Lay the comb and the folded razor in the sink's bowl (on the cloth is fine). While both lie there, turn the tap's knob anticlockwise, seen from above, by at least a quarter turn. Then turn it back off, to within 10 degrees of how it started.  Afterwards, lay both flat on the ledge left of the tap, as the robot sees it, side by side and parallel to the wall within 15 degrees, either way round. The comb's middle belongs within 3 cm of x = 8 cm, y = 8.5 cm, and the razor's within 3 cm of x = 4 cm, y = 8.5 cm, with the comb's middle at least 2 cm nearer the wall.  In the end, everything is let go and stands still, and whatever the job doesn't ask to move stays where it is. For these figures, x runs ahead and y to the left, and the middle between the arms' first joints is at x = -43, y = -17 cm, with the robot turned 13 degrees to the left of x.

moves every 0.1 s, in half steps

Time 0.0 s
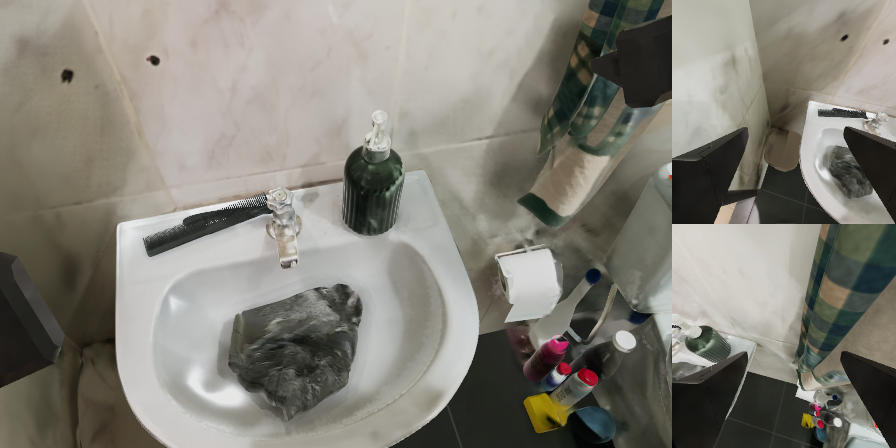C557 R572581351466568565589501545086 L434576278465563569589499545087

L501508509500504500500
L504516518497508501500
L504522523496510500500
L505520521497510501500
L505520521497510501500
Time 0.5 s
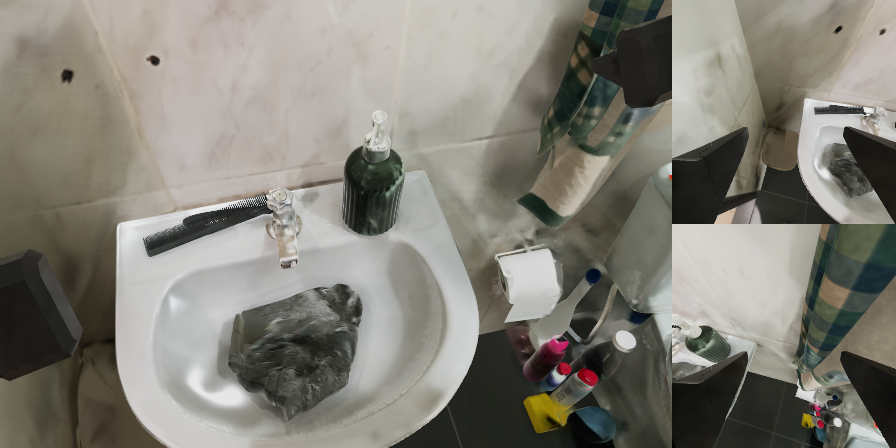C557 R572581351466568565589501545086 L435580282470564570592500540087

L506520524497510501500
L506520524497512501500
L504516517497508501500
L503516516497508501495
L504518518497510501495
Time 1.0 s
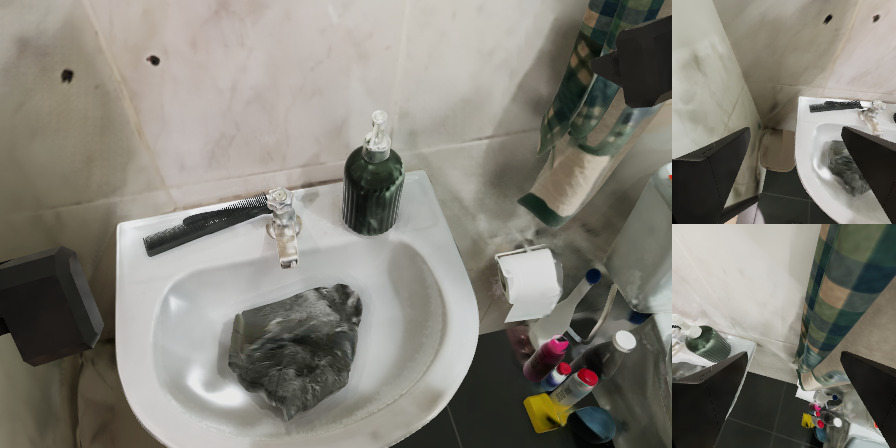C557 R572581351466568565589501545086 L436585287475566571595501532081

L505520521498510499500
L507520522497510501500
L505520521497510501500
L504522523497510501500
L504520523497510501500
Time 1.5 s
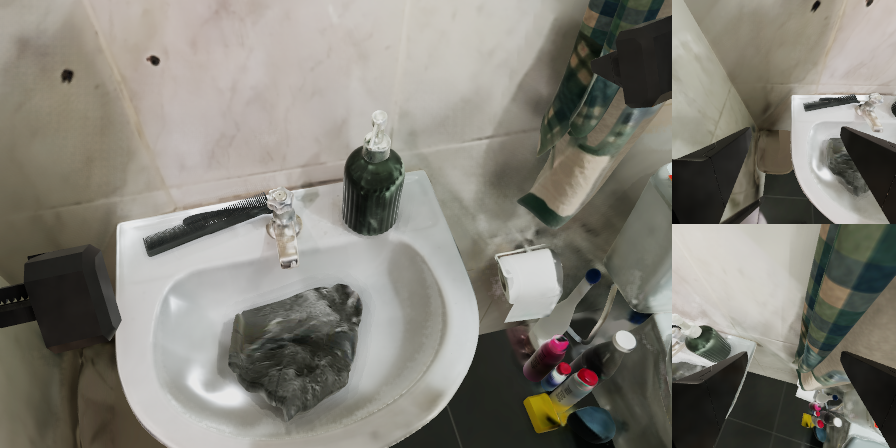C557 R572581351466568565589501545086 L437590292481567572597502524081

L503514516497508501500
L504514517498508499500
L505516521498510499500
L504520523497510501500
L507520522497510501500
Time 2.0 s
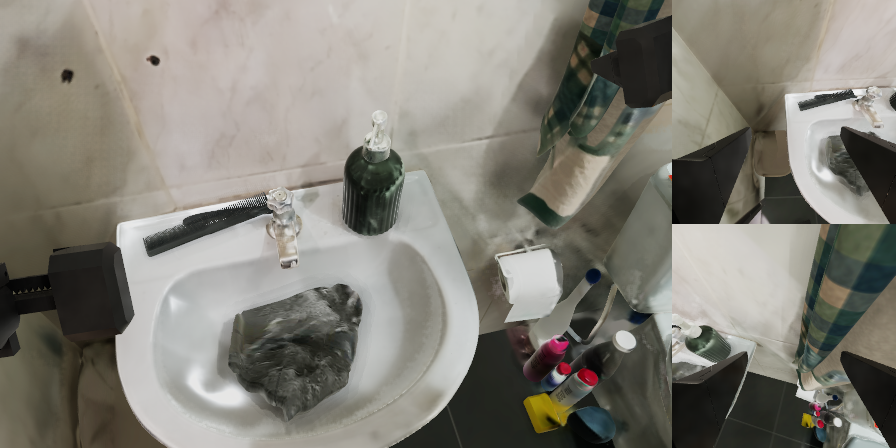C557 R572581351466568565589501545086 L438595297486569571599503516081

L505520521497510501500
L504520523497510501500
L504518523497510501500
L504514517497508501500
L504514517497508501496
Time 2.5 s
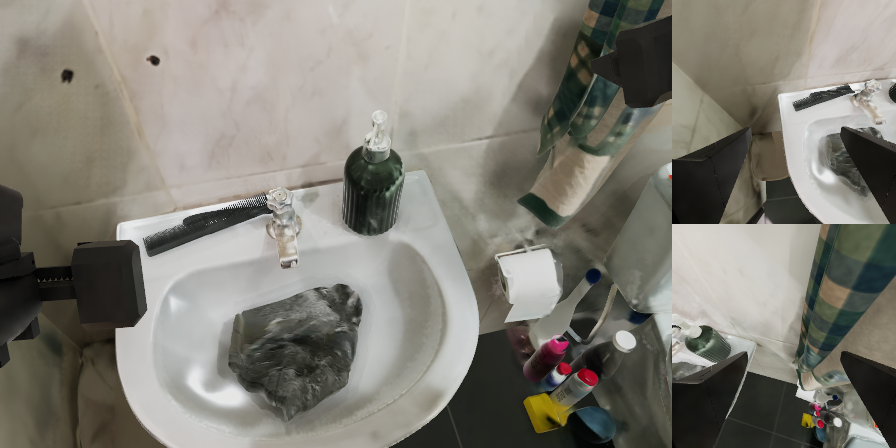C557 R572581351466568565589501545086 L439599302492571570600504508080

L505518521497510501500
L504518523497510501500
L504518523497510501500
L507518522497510501500
L507520522500510500500
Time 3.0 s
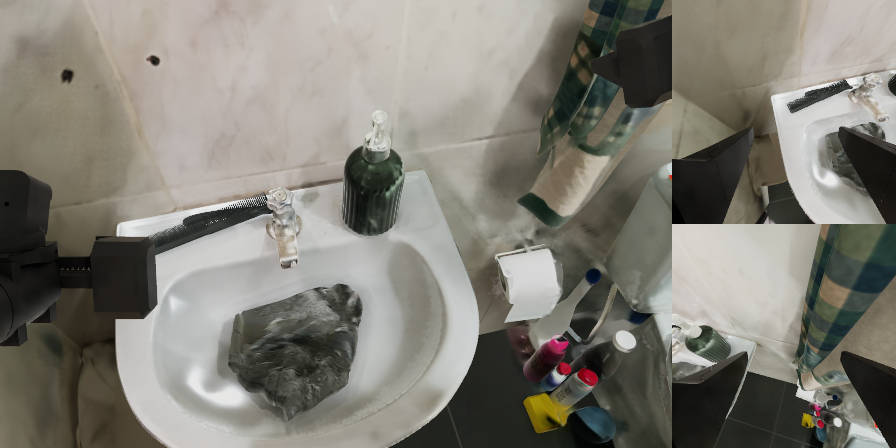C557 R572581351466568565589501545086 L440604307497572569600504500077

L504518523499510502500
L503514516497508501500
L503514516497508501500
L504516518498510499500
L504520523497510501500
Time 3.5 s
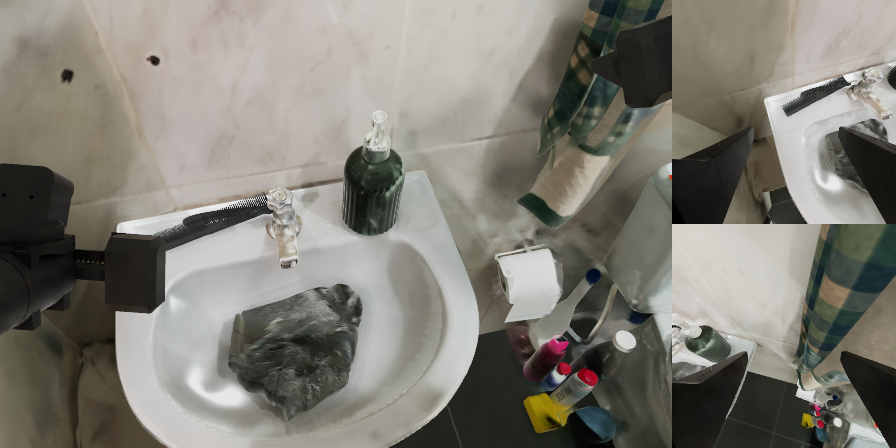C557 R572581351466568565589501545086 L441609312502573568600504492077

L504518523497510501500
L506518524497510501500
L504520523497512501500
L504520523497510501500
L503514516499508502500
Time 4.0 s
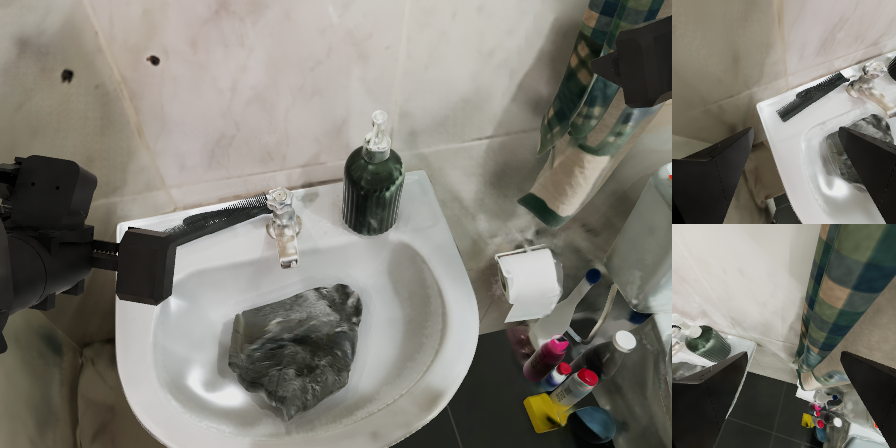C557 R572581351466568565589501545086 L443614317508575566598505483077

L504512517499508502495
L504516518497510501495
L504518523497510501500
L506520524498510499500
L504518523497510501500
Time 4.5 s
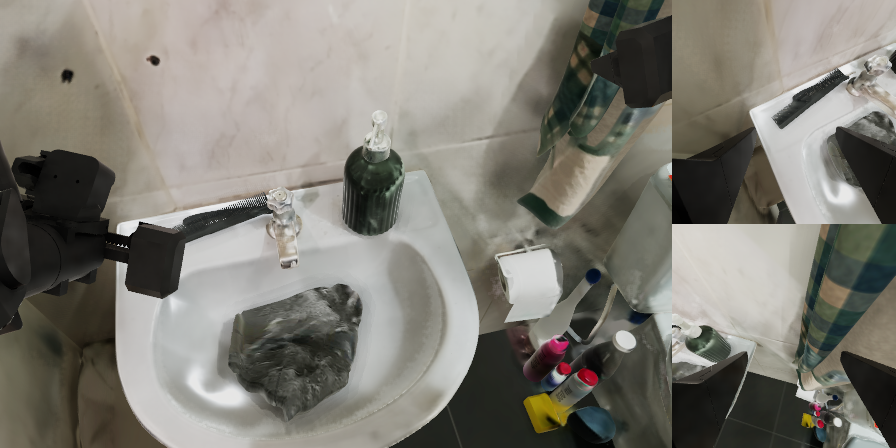C557 R572581351466568565589501545086 L444619322512576563597505475072

L505518521497510501500
L506518519497510501500
L504514517498508499500
L503510516500508500500
L503510516499506502500
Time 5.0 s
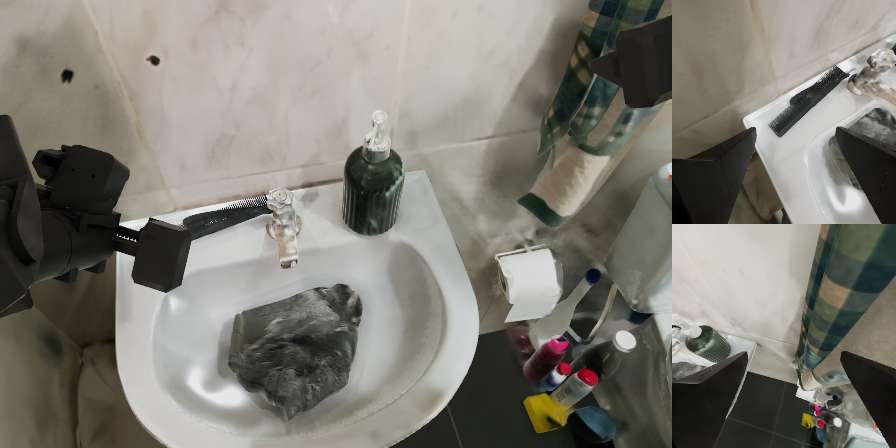C557 R572581351466568565589501545086 L445623326517577561595504468072

L503512514499506502500
L503510514497506501500
L502510511498506499500
L502508511500506500500
L503506510
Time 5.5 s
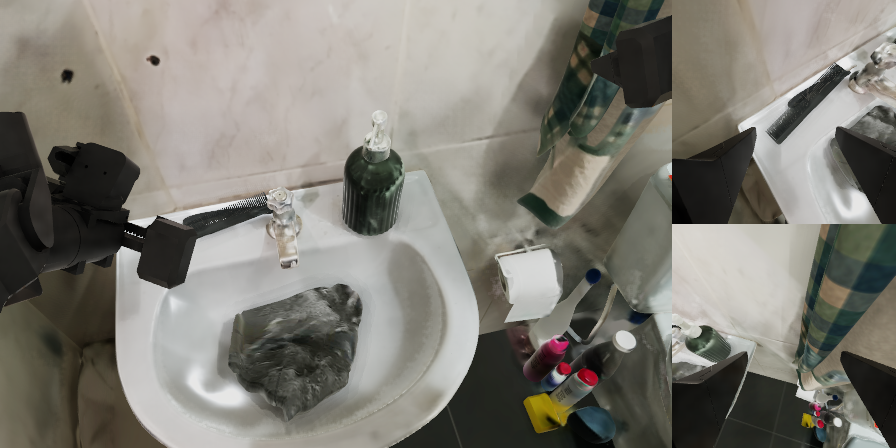C557 R572581351466568565589501545086 L445626329520578559593504464072

L501506509499504502500
L501506509
L502506507500504500500
L502504507
L502506507499504502500
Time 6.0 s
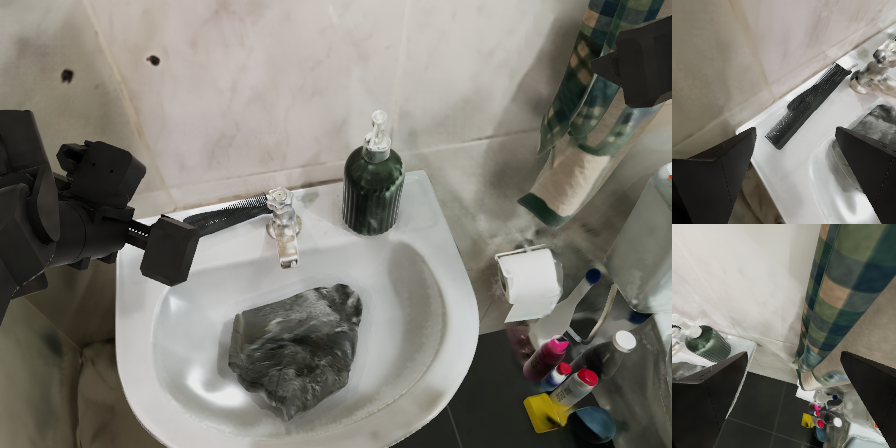C557 R572581351466568565589501545086 L446628331521579558592504461072

L502506507
L502504507498504499500
L499504508
L502506507500504500500
L502506507
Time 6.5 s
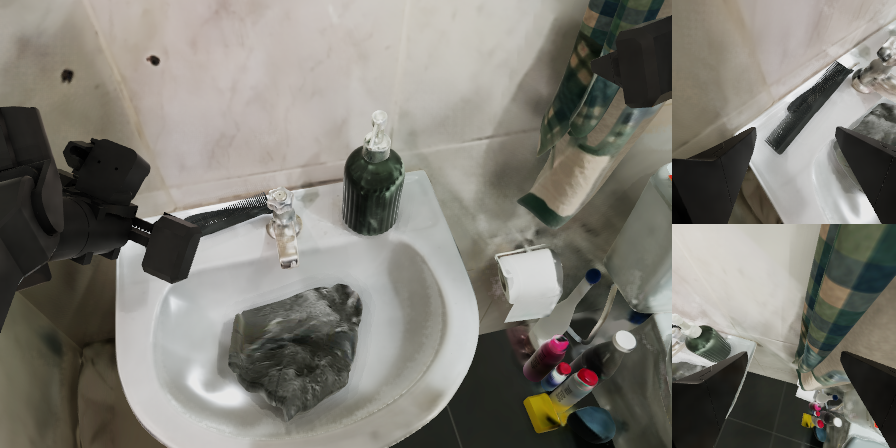C557 R572581351466568565589501545086 L446629332522579557591504458072

L504506508499504502500
L502502507
hold
hold
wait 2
L499512504
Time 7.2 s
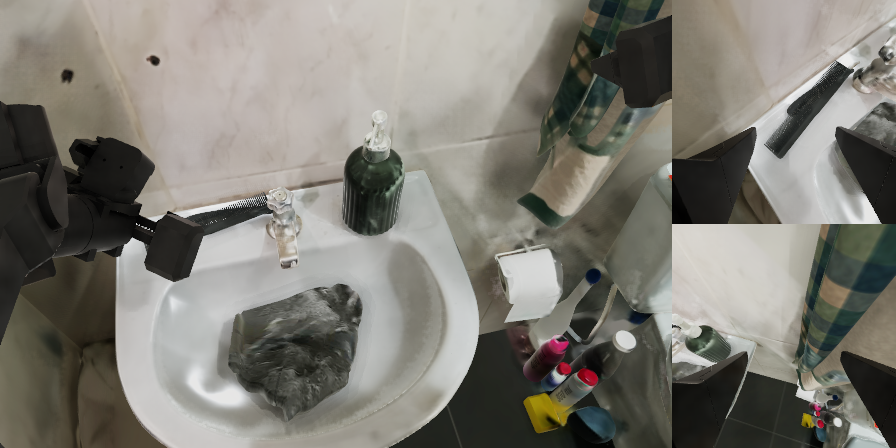C557 R572581351466568565589501545086 L446630334523580556590504457072

L501522509
L503530510
L503528510
L503528510501502498500
L503528510
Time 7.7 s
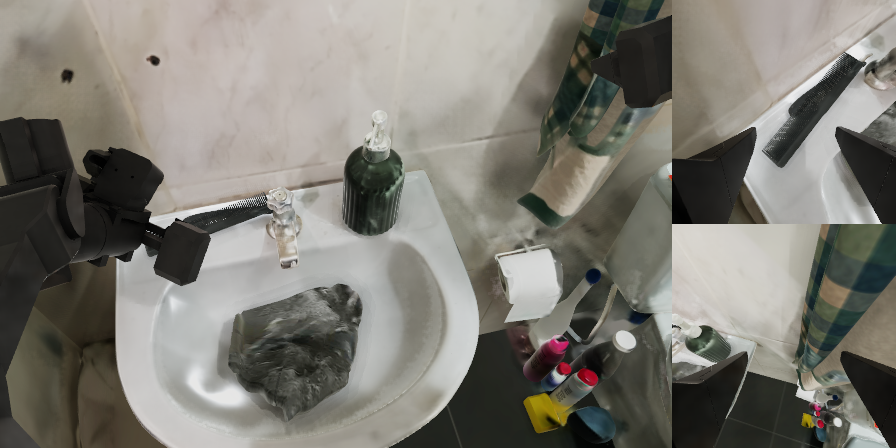C557 R572581351466568565589501545086 L447636336523579556590505457072

L500522506
L500522506500500500495
L502526507500500500495
L502530505
L500530504
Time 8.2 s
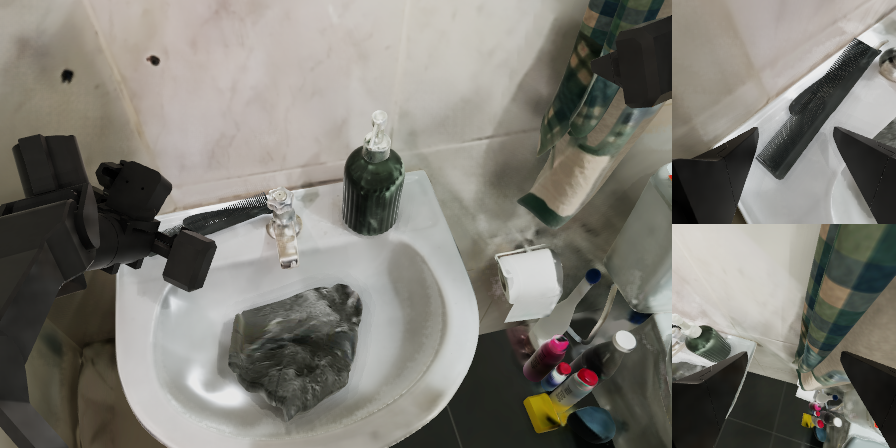C557 R572581351466568565589501545086 L447644337524579556590504456067

L501518503
L498504489494510504489
L495506474486518508494
L496504477486518508492
L493506478486518510489
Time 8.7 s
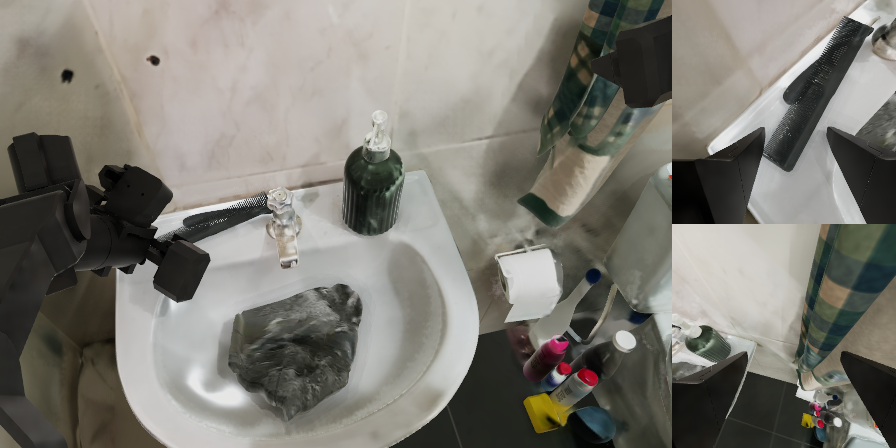C557 R572581351466568565589501545086 L447644334526583548585504447048

L498506478483522511494
L500504477482526515500
L503506475481524516491
L502504484488514510490
L504504484488514508495
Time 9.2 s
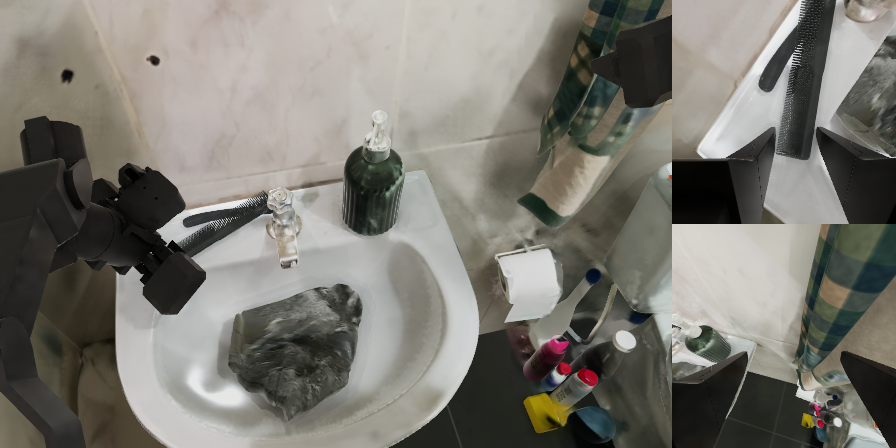C557 R572581351466568565589501545086 L447645330525591533573505432038

L502502484488518510500
L503502486490516509500
L501502492494508504489
L500502500499500502489
L500500500500500500489
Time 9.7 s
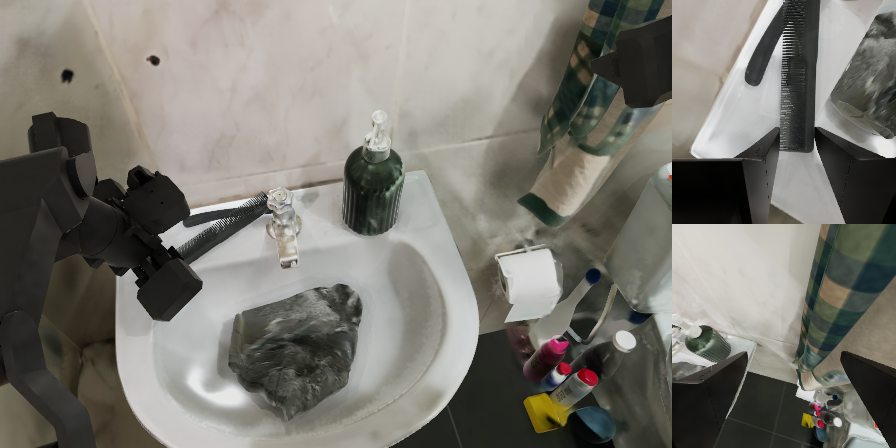C557 R572581351466568565589501545086 L447645327523594526567504426029

L500500500500500500489
L498500499500500500494
L502500501500500500489
L500502500500500500494
L500500500500500500494
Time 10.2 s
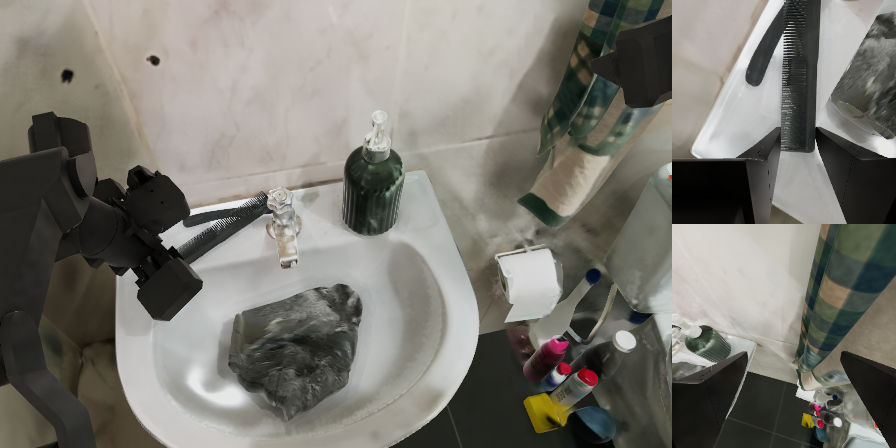C557 R572581351466568565589501545086 L447645327523594526567504426027

L496492494500500500494
L493480491500500500505
L492482493
L495478496
L497474497
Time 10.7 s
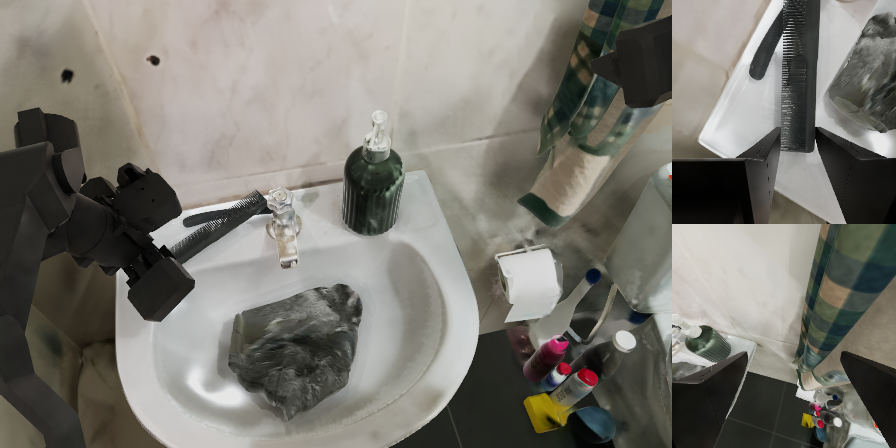C557 R572581351466568565589501545086 L446642326523594525567504426028

L497468497
L496478499
L498490499
hold
hold
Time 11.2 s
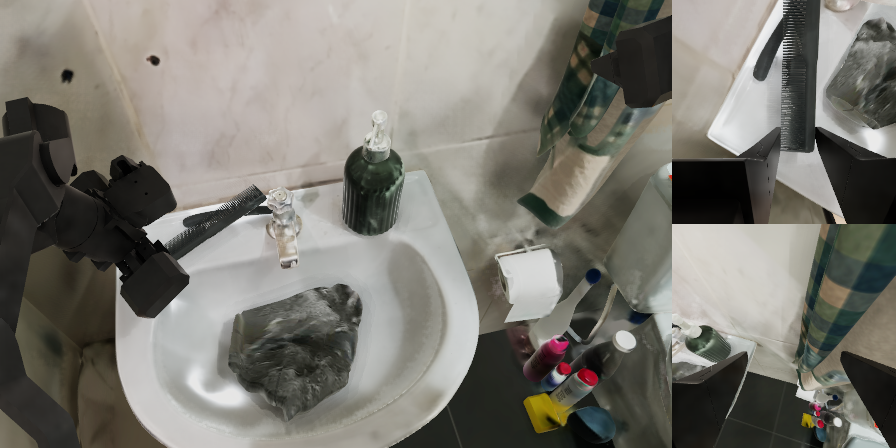C557 R572581351466568565589501545086 L445639325523594525567504426028

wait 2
L500498489
L498500478498498499500
L499502470496496499500
L499502470496496500500
L499502470497496501500
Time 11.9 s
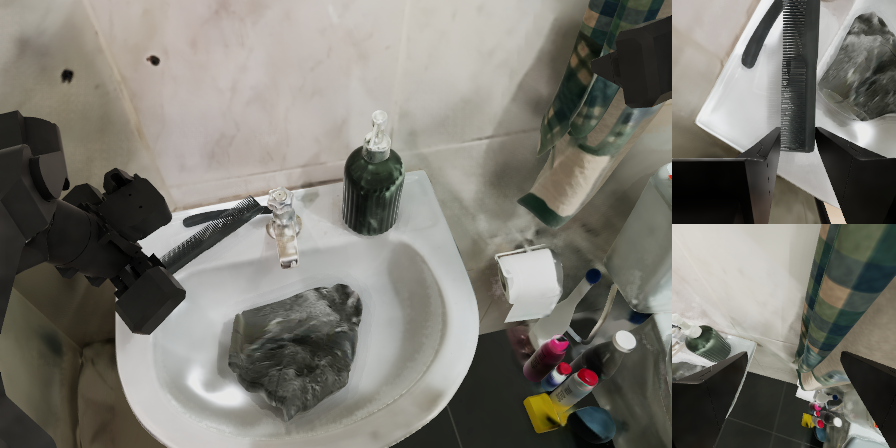C557 R572581351466568565589501545086 L445638320522594524568502427028

L499502470498496499500
L499502470496494499500
L499502470496494499500
L499502470
L499504470496496499500
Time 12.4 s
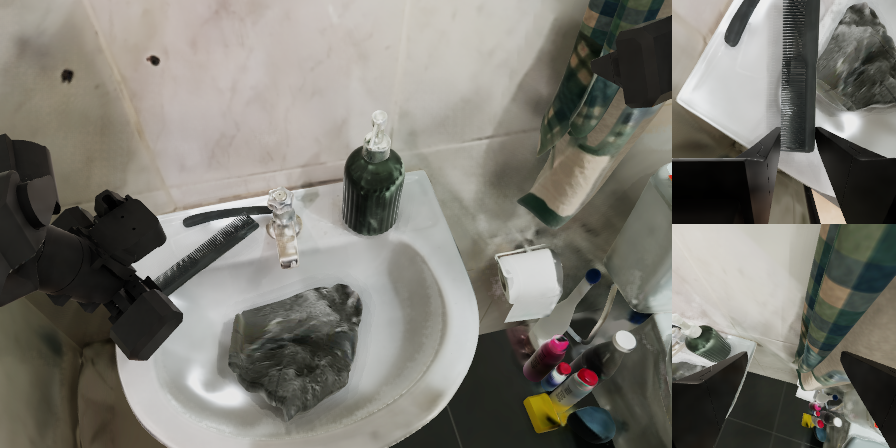C557 R572581351466568565589501545086 L445638312522595523571500430028

L498502471
L499500470498496499500
L499500470497496501500
L500502470496496500500
L500500483
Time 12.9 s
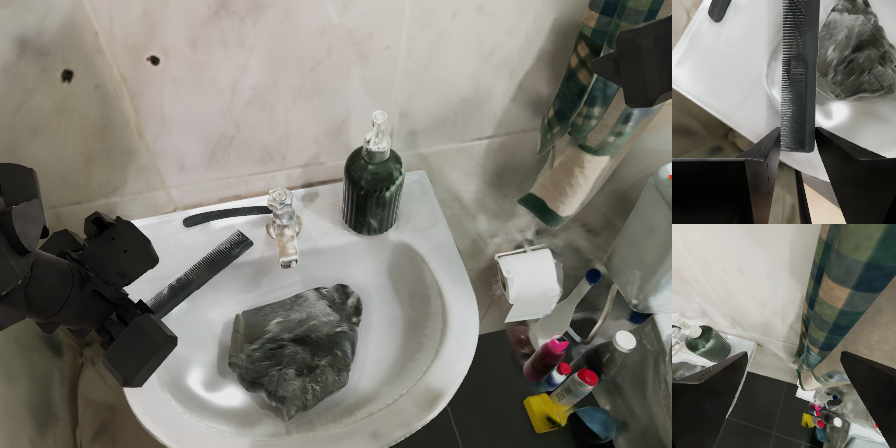C557 R572581351466568565589501545086 L444638305521595521573498432028

L504504482498496499500
L508506478498494499500
L512510473496494499500
L512510474496494499500
L512510474496494499500
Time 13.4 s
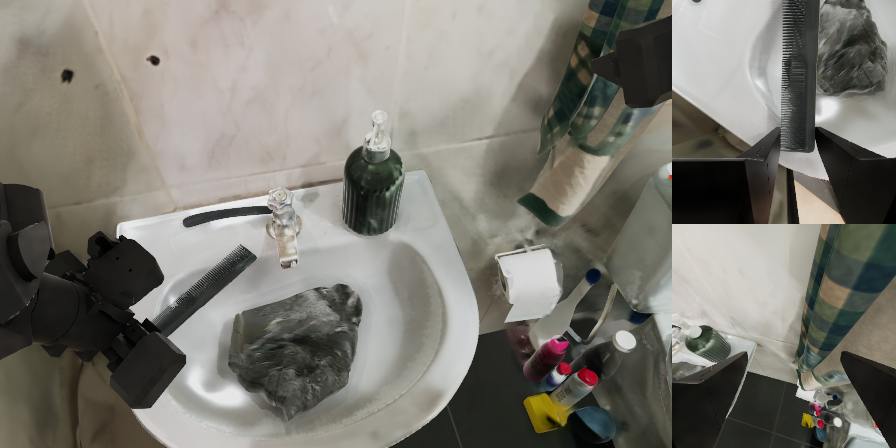C557 R572581351466568565589501545086 L447640299521596520576496435028

L512508473496494499500
L511506476496496499500
L518510487496496499500
L522516493
L525516496498494499500
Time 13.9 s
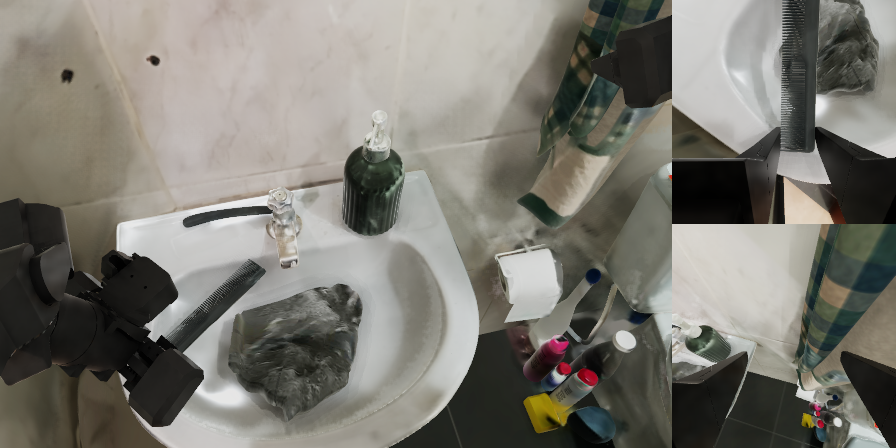C557 R572581351466568565589501545086 L451642295522596518579494438028

L525514496496494499500
L525514496496496499500
L527516497496496500500
L526516495496496500500
L527516497498496499500
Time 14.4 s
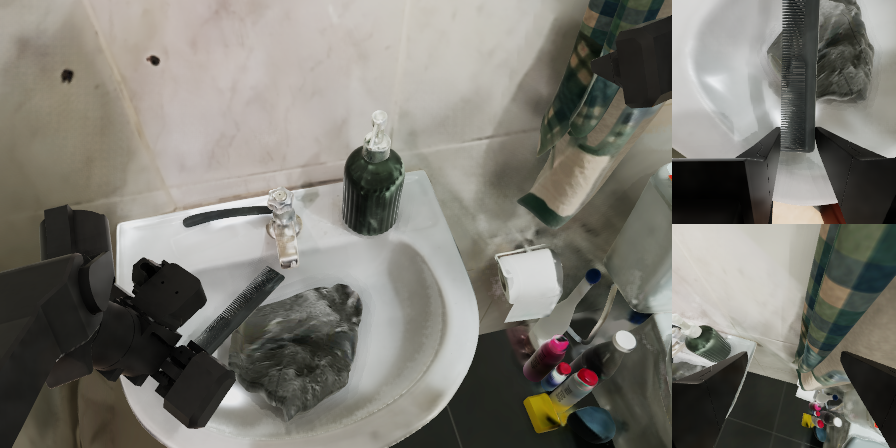C557 R572581351466568565589501545086 L457646295521597515581491442028

L525516501498494499500
L525514501498494499500
L525514501496496499500
L526516499
L525516501496496499500
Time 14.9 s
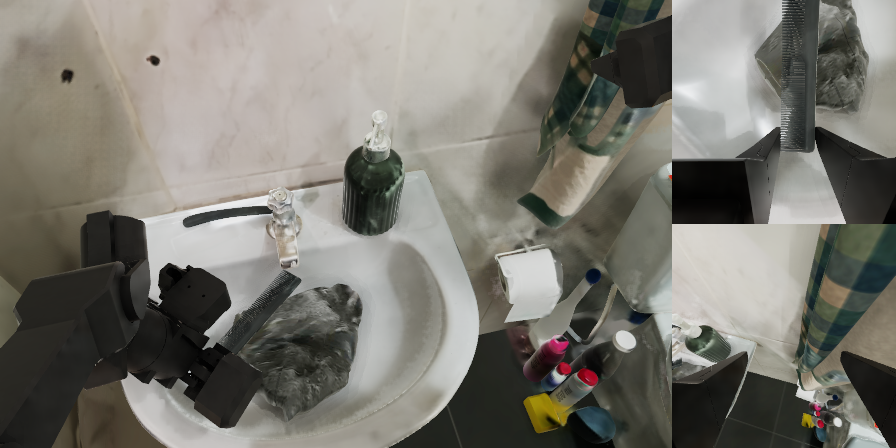C557 R572581351466568565589501545086 L464649295521597514583490445028

L528518500496494499500
L517512500
L515512499
L517514500498498499500
L521516501
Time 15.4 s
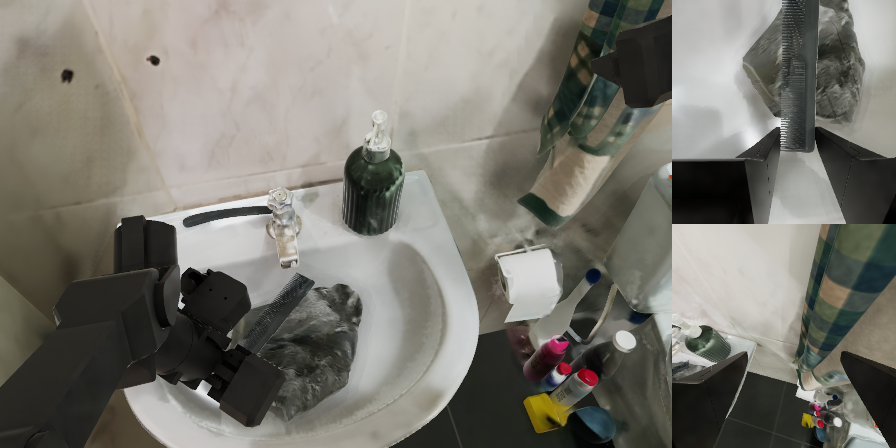C557 R572581351466568565589501545086 L469652295521597513584489447028

L519514501496496499500
L517512500
L517512500
L515512499497496501500
L513510500
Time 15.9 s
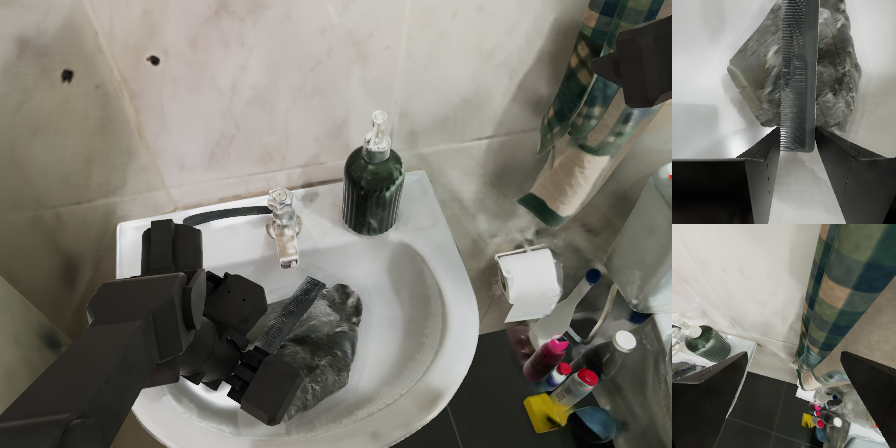C557 R572581351466568565589501545086 L473655295521597512585488450028

L509508499
L509508499
L509508499
L506506500498498499500
L504506500
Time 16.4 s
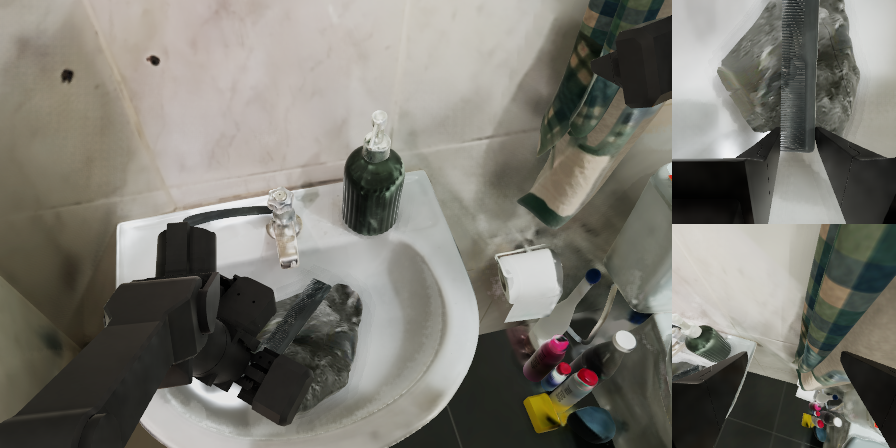C557 R572581351466568565589501545086 L475657295521597512586487450028

L502508501
L500512500
L501512498
L501512498
L503510499
